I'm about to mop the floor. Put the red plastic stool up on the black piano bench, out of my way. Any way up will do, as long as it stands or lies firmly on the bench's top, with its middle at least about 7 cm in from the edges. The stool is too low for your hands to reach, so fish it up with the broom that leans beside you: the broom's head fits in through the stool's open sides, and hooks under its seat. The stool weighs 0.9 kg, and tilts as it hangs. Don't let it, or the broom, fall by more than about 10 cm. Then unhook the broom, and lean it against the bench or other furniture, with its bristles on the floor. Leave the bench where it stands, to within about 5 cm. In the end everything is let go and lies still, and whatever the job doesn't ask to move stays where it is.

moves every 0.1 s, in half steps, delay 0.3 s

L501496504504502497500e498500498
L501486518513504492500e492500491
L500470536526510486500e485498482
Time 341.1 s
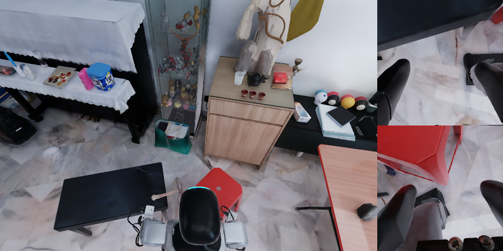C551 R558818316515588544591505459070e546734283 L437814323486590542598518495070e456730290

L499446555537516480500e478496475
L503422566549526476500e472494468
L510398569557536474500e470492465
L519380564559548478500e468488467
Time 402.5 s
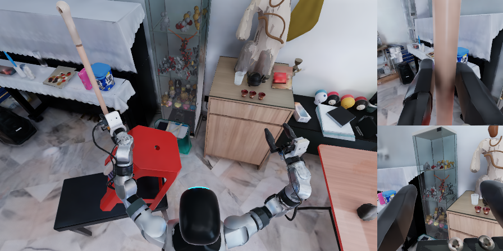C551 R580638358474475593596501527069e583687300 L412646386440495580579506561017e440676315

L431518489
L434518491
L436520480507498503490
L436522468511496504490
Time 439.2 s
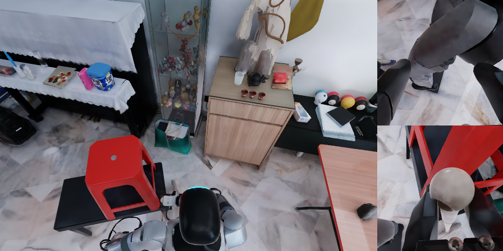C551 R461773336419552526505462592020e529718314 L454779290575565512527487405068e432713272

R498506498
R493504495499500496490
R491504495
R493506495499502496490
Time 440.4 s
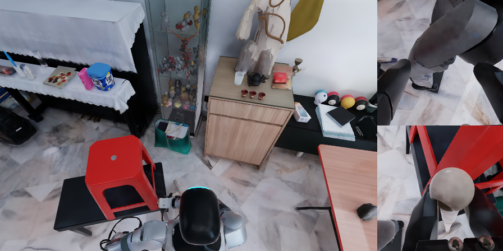C551 R457776335422556527504460592020e524719311 L454779290575565512527487405068e432713272

hold
hold
hold
hold
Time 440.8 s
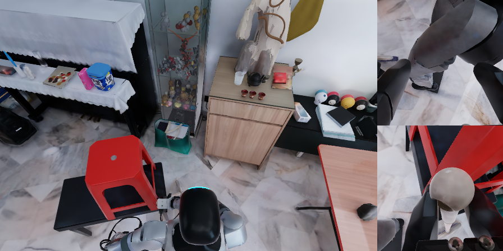C551 R456777335424558528503460592020e523719310 L454779290575565512527487405068e432713272

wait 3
R507492505499500506490
R512484512500500512490
R514476514499500516490
R510476509499498516490
R500484502500498512490
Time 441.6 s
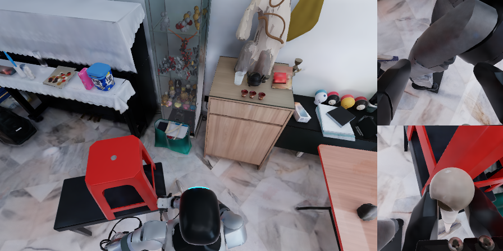C551 R457776336423557529505460592020e524719311 L454779290575565512527487405068e432713272

R494494499501498506490
R496504499
R498508500
R500510502
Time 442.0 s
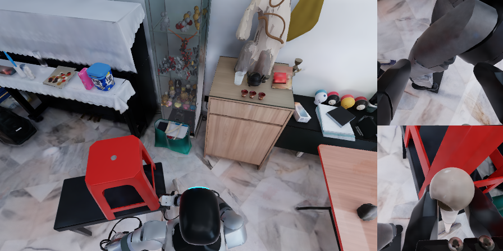C551 R459774338420552529509461592020e527719312 L454779290575565512527487405068e432713272

R498508500
R498504498
hold
R499502496
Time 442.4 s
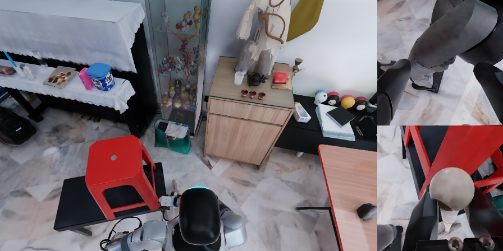C551 R458775338420552530509461592020e525720310 L454779290575565512527487405068e432713272

R499502494
R499500494
R499500494
hold
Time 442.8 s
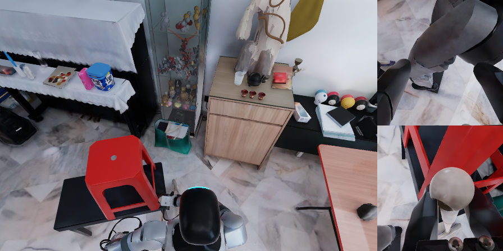C551 R458775338420551530509461591020e524721309 L454779290575565512527487405068e432713272

hold
hold
R500500500500498500526
R500500500500500500526
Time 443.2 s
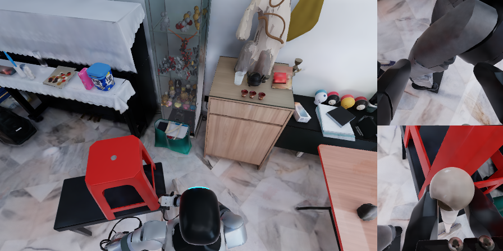C551 R458775338419551530509461592020e524721309 L454779290575565512527487405068e432713272

R502502500500500498521
R502506498
R504506497
R504504499
R502504498
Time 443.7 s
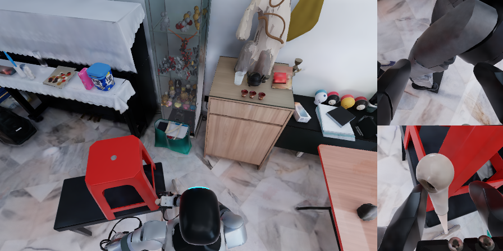C551 R458775338419550530509460591045e524721309 L454779290575565512527487405068e432713272

R510496496
R521488494
R524482484
R518480477
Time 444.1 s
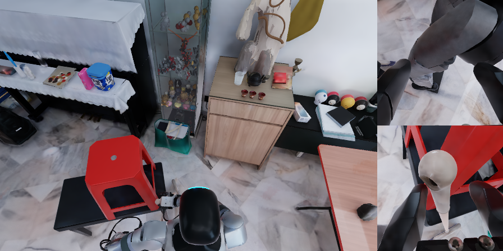C551 R458775338419551530508460591045e525720310 L454779290575565512527487405068e432713272

R519480479
R519480483
R521480482
R522478484
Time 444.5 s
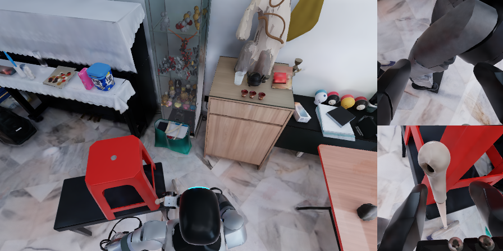C551 R463773337420552530508460591045e532717315 L454779290575565512527487405068e432713272

R514482487
R513484492499498504525
R515484495500500502525
R518482497501500504514
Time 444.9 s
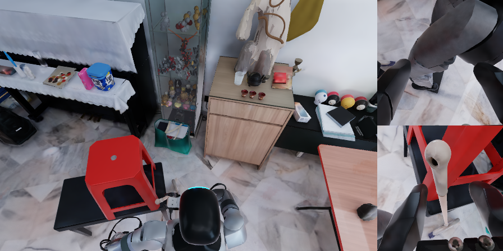C551 R468770335420552530508460591045e537714319 L454779290575565512527487405068e432713272

R513482496
R512484496
R510482498
R510484498
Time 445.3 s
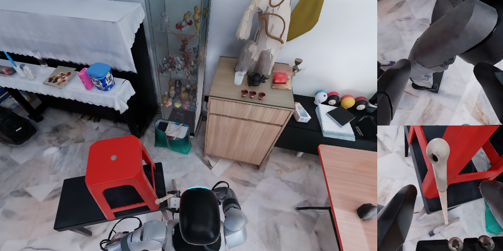C551 R471769334420552529508461592069e540712320 L454779290575565512527487405068e432713272

R510486498
R508486499
R506486499
R506486501
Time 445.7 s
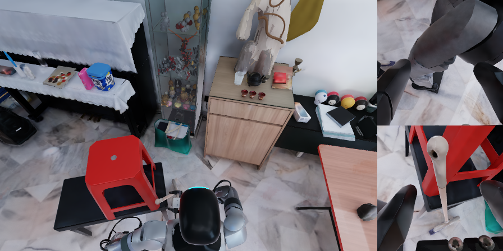C551 R474768333420552529508461592069e543711321 L454779290575565512527487405068e432713272

R506486501
R506486501
R504486501
R504486501
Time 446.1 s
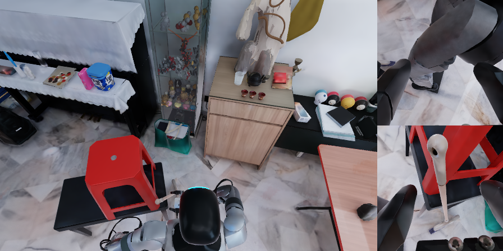C551 R476767333419552529508461592069e545710321 L454779290575565512527487405068e432713272

R504486501
R506486501
R506486501
R506486501
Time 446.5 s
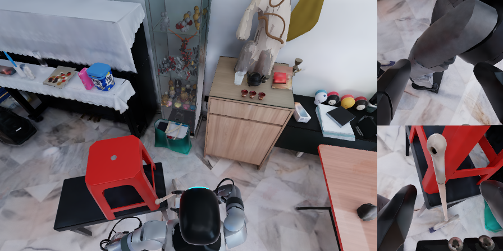C551 R477766333419552529508461592069e546709322 L454779290575565512527487405068e432713272

R504486501
R500488502
R498490500
R498490502
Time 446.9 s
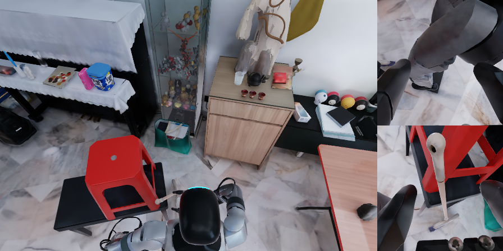C551 R479765332419552529508461592069e547708322 L454779290575565512527487405068e432713272

R496490503
R496492503
R496492503
R496494503
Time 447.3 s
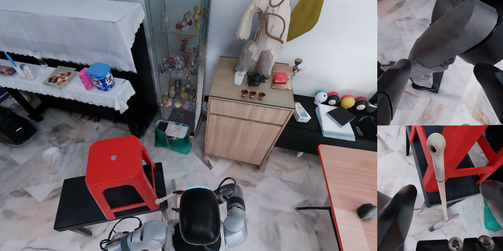C551 R479765332419552529508461592069e548708322 L454779290575565512527487405068e432713272

R498496500
R500498502
hold
hold
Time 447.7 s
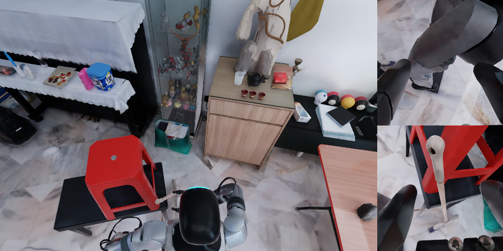C551 R479764332419551529508461592069e548707322 L454779290575565512527487405068e432713272

hold
hold
hold
hold
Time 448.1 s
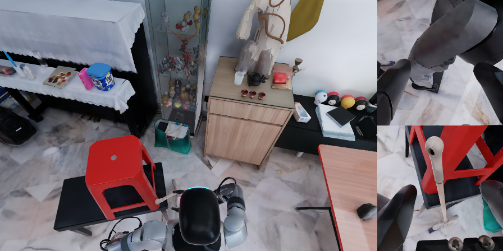C551 R479764333419551529508461592069e548707322 L454779290575565512527487405068e432713272

hold
hold
hold
hold
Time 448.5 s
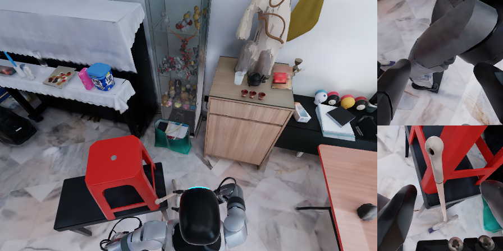C551 R479764333419551529508461592069e548707322 L454779290575565512527487405068e432713272

hold
hold
hold
hold
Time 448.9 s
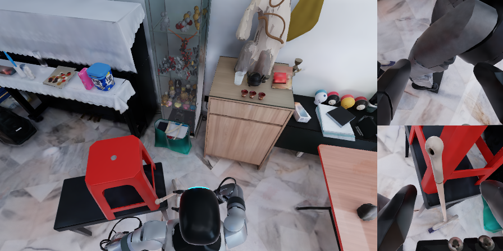C551 R479764333419551529508461592069e548707322 L454779290575565512527487405068e432713272

done
